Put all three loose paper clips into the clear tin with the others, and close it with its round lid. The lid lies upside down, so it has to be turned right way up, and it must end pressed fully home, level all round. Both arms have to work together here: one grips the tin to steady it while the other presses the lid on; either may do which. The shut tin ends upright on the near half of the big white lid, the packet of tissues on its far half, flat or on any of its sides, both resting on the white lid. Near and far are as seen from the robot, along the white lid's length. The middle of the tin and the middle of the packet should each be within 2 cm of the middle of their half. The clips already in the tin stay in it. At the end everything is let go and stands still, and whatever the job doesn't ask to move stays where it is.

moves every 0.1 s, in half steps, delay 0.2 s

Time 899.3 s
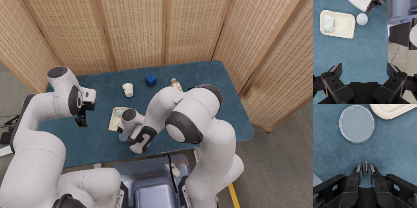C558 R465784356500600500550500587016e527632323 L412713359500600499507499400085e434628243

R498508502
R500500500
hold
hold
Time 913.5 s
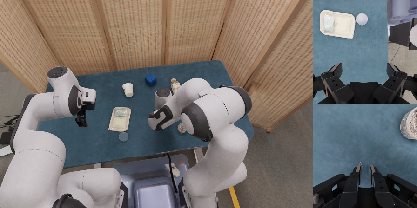C558 R506777384500600500561500420016e542627321 L412713359500600499507499400085e434628243

R493508503
R496514499
R495518503
R495516505
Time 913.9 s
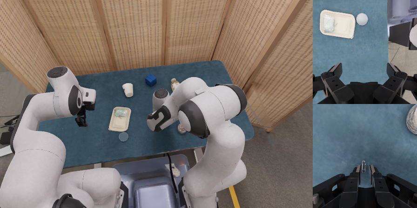C558 R503780384500600500559500419016e540629324 L412713359500600499507499400085e434628243

R493512503
R496510501
R498508502
R500504502
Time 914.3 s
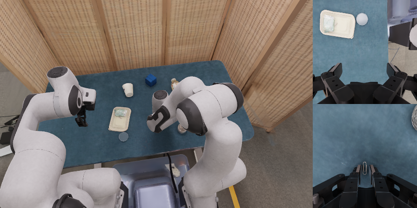C558 R502784385500600499559499419016e539631327 L412713359500600499507499400085e434628243

hold
hold
hold
R498502502500502500484
R498502502500502500484
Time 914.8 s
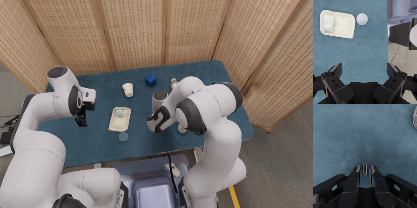C558 R502784385500600500559499419016e539631328 L412713359500600499507499400085e434628243

R500502500500500500487
R500502498500500500494
R511476496500500500494
R521450493500500500494
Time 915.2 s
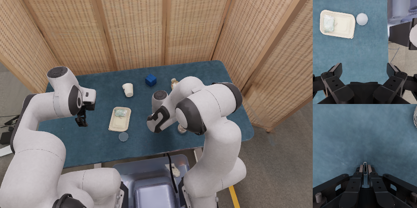C558 R502784385500600500558500419006e539631327 L412713359500600499507499400085e434628243

R547438485
R562448479
R568472476
R566480480
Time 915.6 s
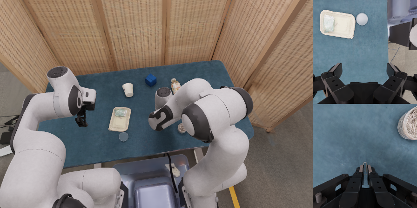C558 R508775384501600500558500419006e543626319 L412713359500600499507499400085e434628243

R564486479
R564490479
R541496486
R530500490
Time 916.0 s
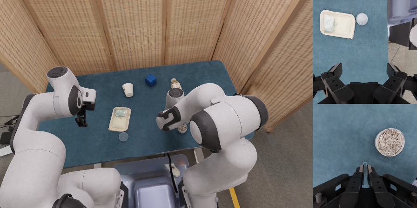C558 R522772380501600500558499419006e548623310 L412713359500600499507499400085e434628243

R528502490
R538502490
R531500493
R513500496
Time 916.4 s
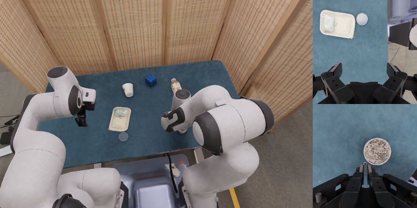C558 R530772377501600500558499419006e550622308 L412713359500600499507499400085e434628243

R509504495
R511506496
R515510496
R512510498
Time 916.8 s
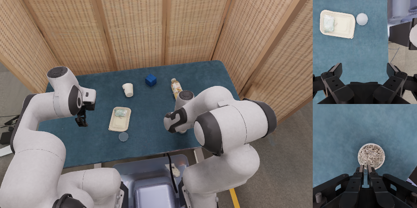C558 R533772376501600500558499419006e551622307 L412713359500600499507499400085e434628243

R512510498
R513508496
R510506498
R504502499
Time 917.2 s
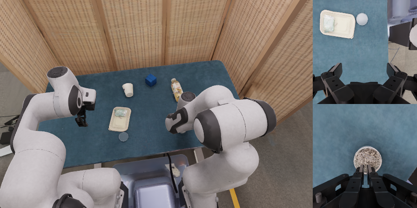C558 R536774376500600500558500419006e551622308 L412713359500600499507499400085e434628243

hold
hold
hold
R500498500500500500518 L512522502500494500493
R500496500500500500518 L524542504500486500493
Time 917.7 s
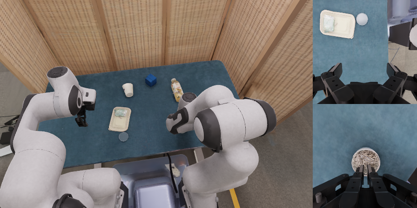C558 R536775376500600500558500419006e551622309 L412713359500600499507499400085e434628243

R503472507502500502516 L534560505500480500500
R504448513502500502507 L533560509500476500500
R505440519504490515500 L533558509500474500500
R505452523506482527500 L533558507500472502500
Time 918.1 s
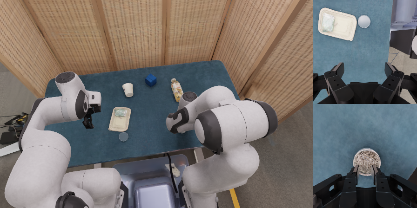C558 R537772377500600501558501419024e552621306 L416722359501600499519499402078e435627245

R506468527507480535500 L533558507502472502500
R504468529507480535500 L531558507502474500500
R499464532507480535500 L531560507500474500500
R503466535509478534500 L531560507500474500500
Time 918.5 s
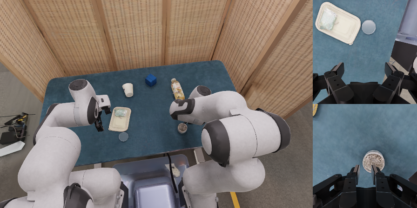C558 R538762382481598505567516427024e555620298 L423734360500600499538499408078e436625251

R506470537509478534500 L533560509500474500500
R502472539507480533500 L531560507500472500500
R502474537507480533500 L533560507500474500500
R505476535509480534500 L533560507502474502500
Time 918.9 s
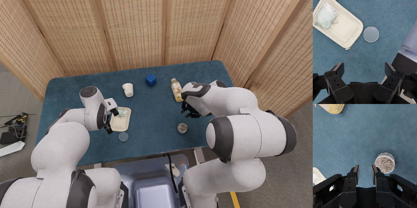C558 R539755389458590506571537440024e558620299 L430746361501600499556499417078e437622260

R504480529509480534500 L533562507500474500500
R504484527509480534500 L531562507500474500500
R502486527507480531500 L529560509500472500500
R502486525507480531500 L529558507502474502500
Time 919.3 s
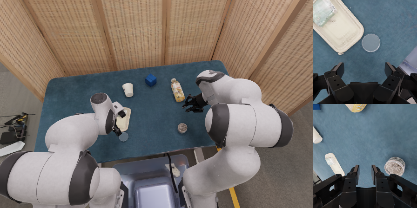C558 R541750395437577503568557454024e559622308 L436759362500600500572499430078e437620274

R502492516505488519500 L519536505500486500500
R498494510505490517500 L514530504500488500500
R495492507505490517500 L509528505500486500500
R498492510503490519500 L517536505500488500500
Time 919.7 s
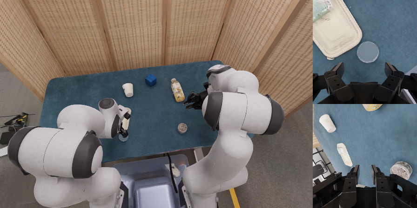C558 R541748399424565498561570464024e559625319 L441769362500600500582500442078e437620288

R504498511504492515500 L516530504500488500500
R497496506503496509500 L505512505500494500500
R497498504 L504510503500496500500
L504514503500494500500
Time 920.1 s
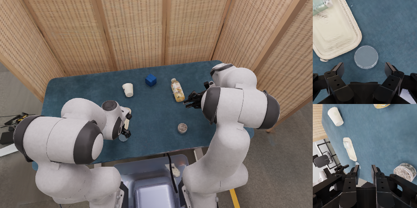C558 R541747400418557494556578470024e560628324 L444774363500600500586500450078e435621296

L506518503500494500500
L506518503500494500500
L506514503500494500500
L506516501500494500500
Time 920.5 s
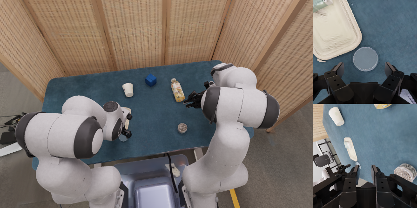C558 R541747400418556494555578470024e560628325 L444777363500600500588500453078e435622299

L504510503
L502506502
hold
hold
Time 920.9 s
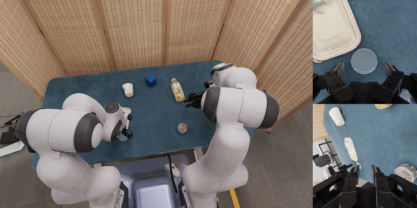C558 R541747401417556494555578470024e560628325 L445779363500600500590500456078e433623303

hold
L500512500
L500520500
L498522500
L500514502
L502512502
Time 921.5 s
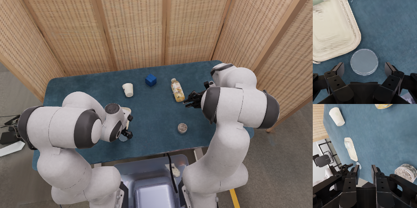C558 R541747401417556494555578470024e560628325 L445781363500600500590500456078e432624305

L502514500
L500518500
L500514502
L502508502
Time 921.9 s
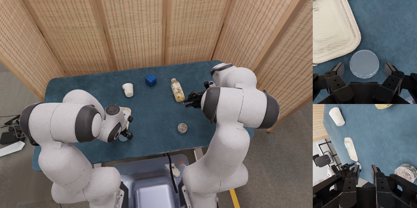C558 R541747401417556494555578470024e560628325 L445784363500600500590500456078e431625310

hold
hold
hold
R500500500500500500540 L502500500500500500460
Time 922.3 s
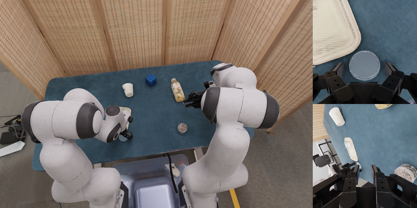C558 R541747401417556494555578470024e560628325 L445786363500600500590500456078e431626312

R500500500500500500540 L500500500500500500460
R500500500500500500540 L500500500500500500460
R500500500500500500540 L500500500500500500460
R500500500500500500540 L506478503503502496460
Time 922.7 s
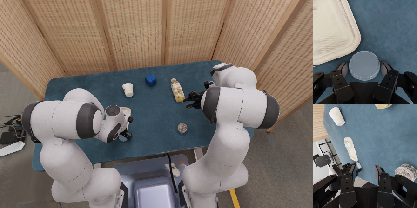C558 R541747401417556494555578470041e560628325 L445786363500600500590500456061e431626312

R500500500500500500531 L512456504505504495460
R500500500500500500522 L523438508512506488460
R500500500500500500513 L538438506515508484490
L545446511517508480490e550486427
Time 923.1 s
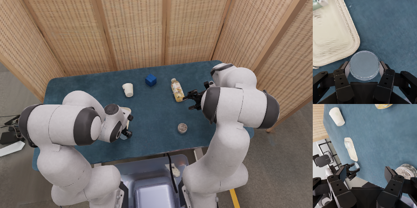C558 R541747401417556494555578470077e560628325 L446780364503600503589499455056e432624306

L552438516522510477490e542488422
L564432516524512475490e535488416
L568438517522512475490e523492427
L568442519522512475490e513496441
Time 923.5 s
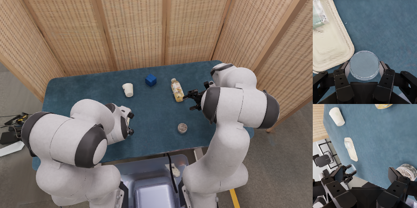C558 R541747401417556494555578470085e560628325 L453772367512599512587495451056e439621294

L560452519520510477490
L544466515515508482490
L548466517519510481490
L552460518524510475490
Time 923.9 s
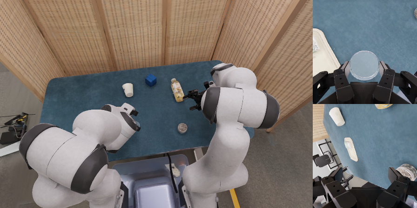C558 R541747401417556494555578470085e560628325 L466761371529592524581489443056e442620283

L556462519527510472490
L550466518524512473490
L548468519524512475490
L548468519526512474490
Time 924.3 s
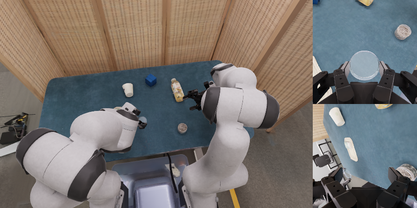C558 R541747401417556494555578470085e560628325 L476754374544583535575486436056e441620280

R493490495504490513500 L548468519526512474490
R483482491506482527500 L548470519526512474490
R473474490507480533500 L548472519526512476490
R467472489507480531500 L550474520526510476490
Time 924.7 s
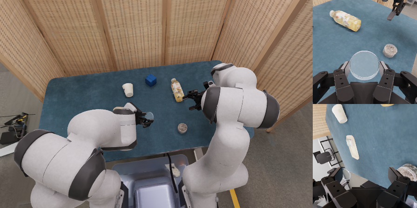C558 R539745399414551492551582475085e560628326 L488746379564563543565485425056e441620280

R460468484508478529500 L550472520524510475490
R470474487507478531500 L549472522524512473490
R475484490507480531500 L549474522526512474490
R474486488507480531500 L547478523526510476490
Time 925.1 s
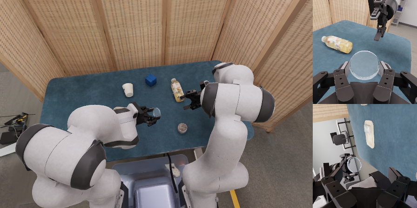C558 R532739396407531480534593487085e561633333 L499740382578542547556488418056e440620286

R470482487508480529500 L552478520524510475490
R471482490508480529500 L550478520524510477490
R486492496503488519500 L528486514515506484490
R485496494502492512500 L518492513512506486490
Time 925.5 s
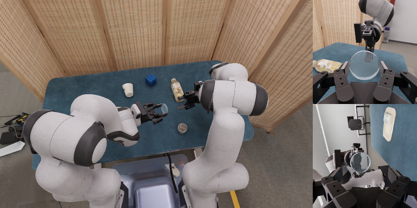C558 R525735393406511467513599496085e562638341 L510735386588518545546494412056e438622299

R479490489504492511500 L519488509517508484490
R474488486502490512500 L521494511517506484490
R485498494501494506500 L509502507509502491490
R492500497 L504494503
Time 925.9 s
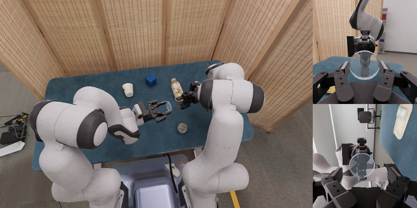C558 R521733391408502461502600500085e562641344 L515733388591503541541498409056e436625309

R490498497 L500492500
R485498494 L500494500
R485500494
R487500494
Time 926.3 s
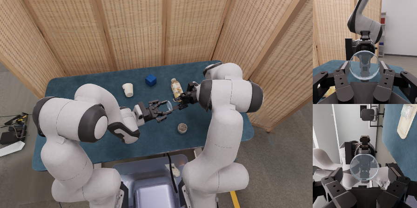C558 R518733390408500460500600500085e561642345 L516733389591500541541499409056e436627313

R489498494
R491500495
R496500499
hold
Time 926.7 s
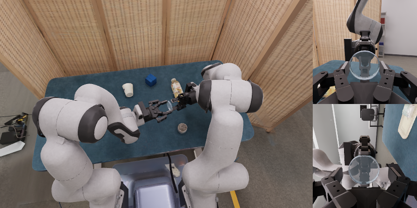C558 R516733389409500460500600500085e560641344 L516733389591500541541500409056e436627313

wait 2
R502498502
R504494503
R502494502
R502496500
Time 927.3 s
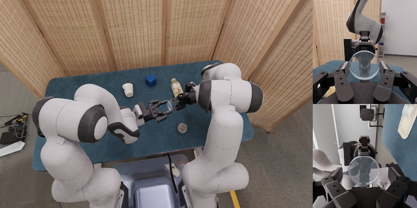C558 R516733389408500460500600500085e560640344 L516733389591500541541500409056e436627313

hold
hold
hold
R500500498500500500460
R500498498500500500460
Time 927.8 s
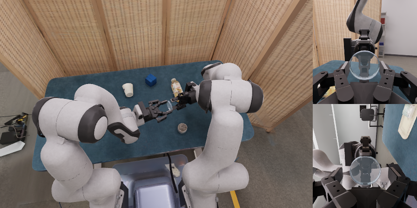C558 R516732389408500460500600500085e560640343 L516733389591500541541500409056e436627313

R500498498500500500460
R500498498500500500460
R500500498500500500460
R498500498500500500460
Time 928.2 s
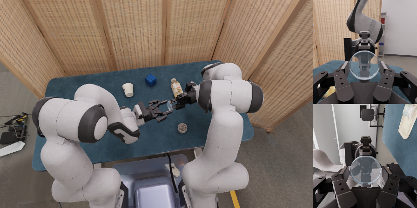C558 R516732389408500460500600500059e560640343 L516733389591500541541500409056e436627313

R498498498500500500460
R498498498500500500460
L500502500500500500529
L500502500500500500529
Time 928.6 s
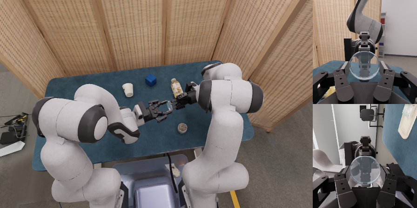C558 R516732389408500460500600500056e560640343 L516733389591500541541500409056e436626313

R507510495506500487490 L492502497500500500529
R517526495513500470490 L485502494500500500521
R524530489516500462490 L474512482500500502513
R519530485516500464490 L468518473
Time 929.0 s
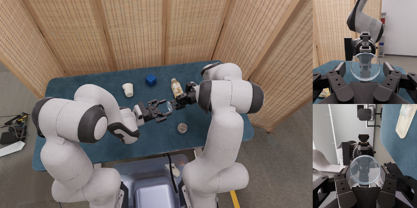C558 R517734388409507460507600503056e559638341 L515733389591500541541500409076e435626313

R521540485516500464490 L485536467497502508500
R522540485515500466490 L503550468496502512500
R524536488515502466490 L524558475494502513500
R524536488516502464490 L529558480494500511500
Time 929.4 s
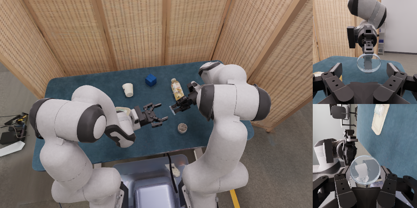C558 R521740385415536462533593515056e558631330 L510739383591505541541500409085e435627313

R524536486516500464490 L531556484496500514500
R522534487516500464490 L533556485496500514500
R524536489516502464490 L537556485494500513500
R524538489516502464490 L536556487494498513500
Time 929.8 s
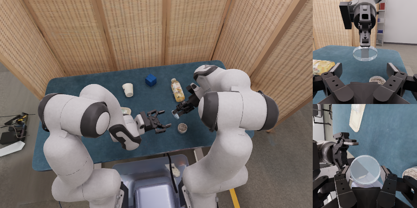C558 R526748383427561468555580525056e557625319 L516751378591515540540500408085e437630319

R522538487516500464490 L536554489494500513500
R522536489516500464490 L538552490494500513500
R522536489516500464490 L537554494494500511500
R522534491513502466490 L537552494496500512500
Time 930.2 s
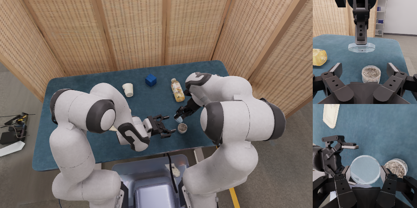C558 R531755380446581476574559533056e556622309 L523762375588526539540500408085e440634325

R515522494507502479490 L523534495499500508500
R515522496509500479490 L518526501497500508500
R518524499512500476490 L516526500497500510500
R513524494512500476490 L518526501497500510500
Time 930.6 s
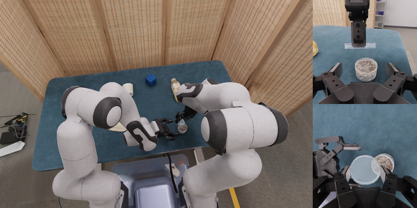C558 R534761378462591483583542537056e556621304 L529771374587532538540500408085e444639331

R507518495509500481490 L512512500
R514516502509502481490
R512518500507502481490
R509516497506500485490
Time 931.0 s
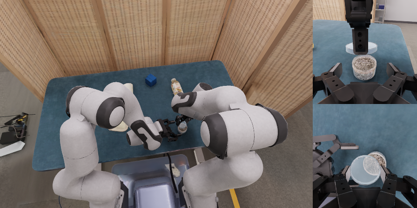C558 R537766377478597490589524540056e555621303 L532774374585538537540500409085e446640332

R506508503505500491490
R507510505506502487490
R506514503509502481490
R506516503510500475490
